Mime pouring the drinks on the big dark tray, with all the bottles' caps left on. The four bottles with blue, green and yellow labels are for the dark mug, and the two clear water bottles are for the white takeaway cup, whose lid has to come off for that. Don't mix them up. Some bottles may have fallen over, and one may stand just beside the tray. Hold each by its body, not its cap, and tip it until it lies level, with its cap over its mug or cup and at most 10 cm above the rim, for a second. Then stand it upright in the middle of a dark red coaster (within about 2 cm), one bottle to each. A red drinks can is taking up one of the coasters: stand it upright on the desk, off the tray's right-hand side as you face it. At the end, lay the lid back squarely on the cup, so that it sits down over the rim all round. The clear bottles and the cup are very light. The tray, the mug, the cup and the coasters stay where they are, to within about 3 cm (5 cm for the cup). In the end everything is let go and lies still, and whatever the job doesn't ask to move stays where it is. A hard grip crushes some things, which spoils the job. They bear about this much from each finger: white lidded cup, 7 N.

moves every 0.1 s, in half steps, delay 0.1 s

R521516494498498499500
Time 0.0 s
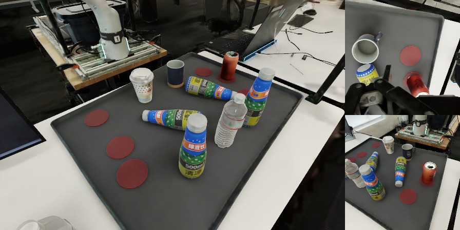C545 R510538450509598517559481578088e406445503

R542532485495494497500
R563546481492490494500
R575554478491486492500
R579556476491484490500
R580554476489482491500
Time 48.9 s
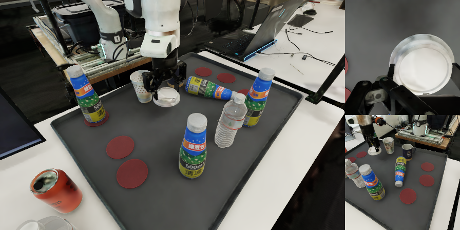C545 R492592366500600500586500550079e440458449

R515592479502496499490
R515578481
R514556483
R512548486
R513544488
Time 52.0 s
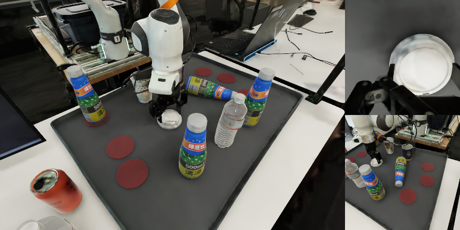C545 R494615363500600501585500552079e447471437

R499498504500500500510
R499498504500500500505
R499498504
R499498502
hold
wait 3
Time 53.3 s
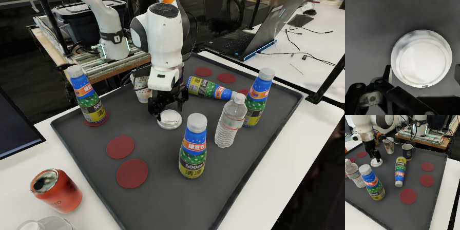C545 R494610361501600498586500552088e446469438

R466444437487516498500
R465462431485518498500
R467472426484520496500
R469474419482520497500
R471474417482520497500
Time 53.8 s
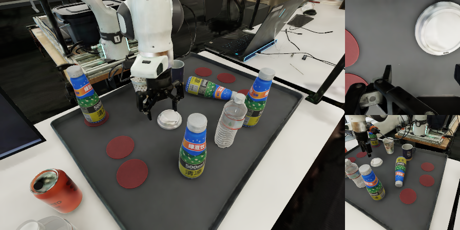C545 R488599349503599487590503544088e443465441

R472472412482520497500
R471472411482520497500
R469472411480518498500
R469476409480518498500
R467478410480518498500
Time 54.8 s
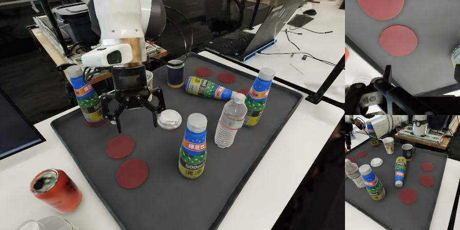C545 R473585321504593463597505522088e441466439

R464486407481518499500
R464486407481516499500
R464486407481516499500
R462486409480516498500
R460486410480516498500
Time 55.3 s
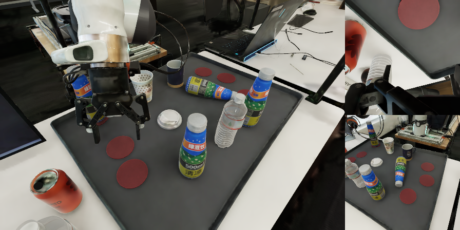C545 R464578307502588452599504511088e441468436

R458488410480518498500
R456488409482518497500
R456488409482518497500
R456488411482516497500
R471500431487512498500
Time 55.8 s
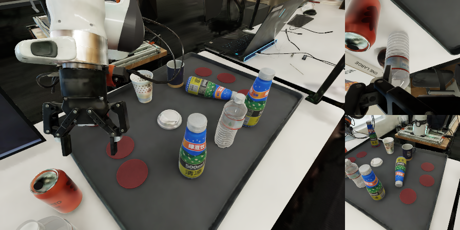C545 R455572294498581442600502500088e441472433

R474504435489510497500
R477506438489510497500
R477506438489510497500
R482510447491508498500
R489520451495506497500
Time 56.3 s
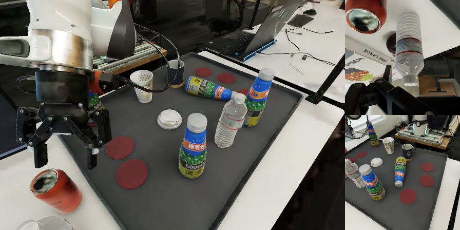C545 R449568285495576436600501494088e441475430

R495528456498506499500
R497532457
R499534461498504499500
R499536461
R497534463
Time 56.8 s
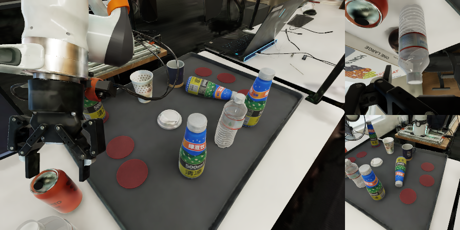C545 R447569281494575434600501492088e441479427

R497534463
R498530467
R502528472
R503524476
R504522480
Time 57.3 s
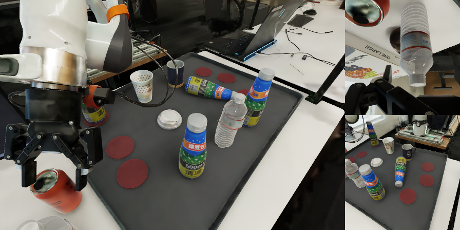C545 R446571278493575434600501491088e441482425

R505522482
R504522484
R504522486
R503516489
R502508493
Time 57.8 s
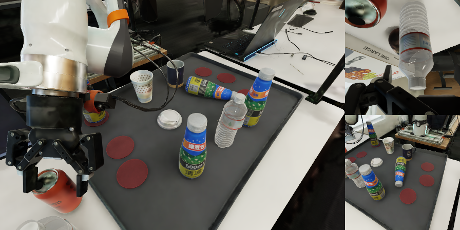C545 R446573276494574434600500491088e441484424

hold
hold
R499496504
R500498506
R498500507
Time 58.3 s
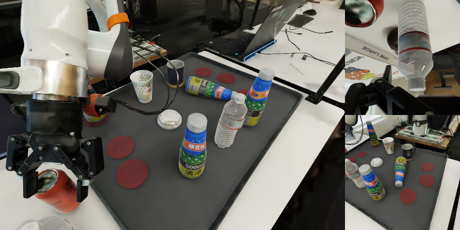C545 R447574275494574433600500491088e441485422

R498500507
R500498506
R500498506
R499498504
R499496504
R497518484
R495540464
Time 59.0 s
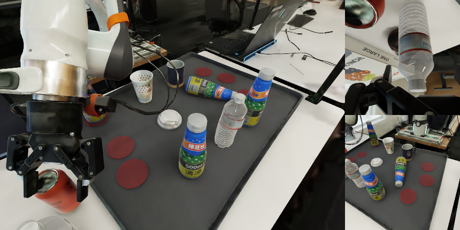C545 R447574275494575434600500491088e441486422

R493554448
R492552446
R493554443
R497550447
R501544449
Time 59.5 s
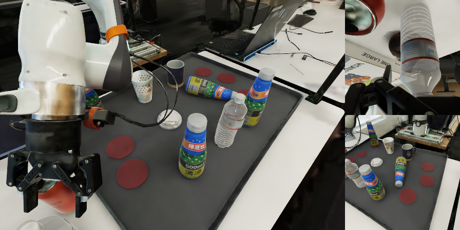C545 R445581271493576435599500490088e439492418

R503538453
R502532458
R501528462
R502526466
R503526470
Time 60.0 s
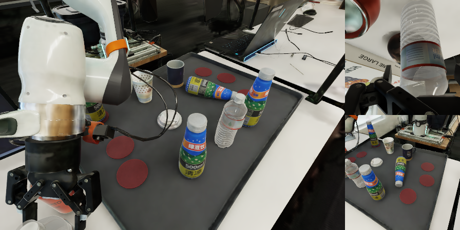C545 R445585266493576435599500490088e438500415

R504528472
R503526474
R504522478
R503518482
R504514484
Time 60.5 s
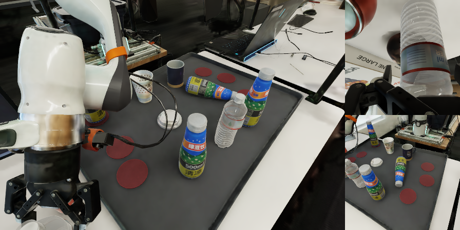C545 R444588263493575435599500490088e437505413

R505514488
R505514490
R505514490
R504512493
R502508493
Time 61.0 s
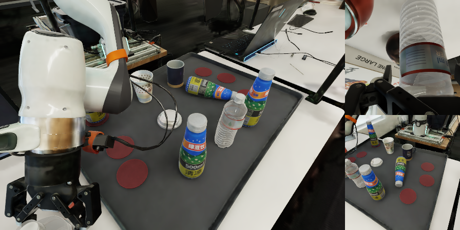C545 R445589262493575434599500490088e437507413

R501504496
hold
hold
hold
hold
